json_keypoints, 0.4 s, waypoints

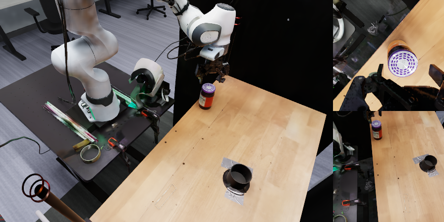R 338 389 159, 0 0 -100, 71 71 0, 88. Camera 664 -313 762, -44 51 -74, 76 65 0
{"arm": {"points": [338.9, 389.5, 279.1, 300.3, 351.2, 159.3, 376.4, 427.5, 158.8]}}

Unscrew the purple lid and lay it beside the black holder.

{"arm": {"points": [339.9, 385.6, 246.1, 301.2, 347.6, 126.2, 377.8, 423.5, 125.9]}}
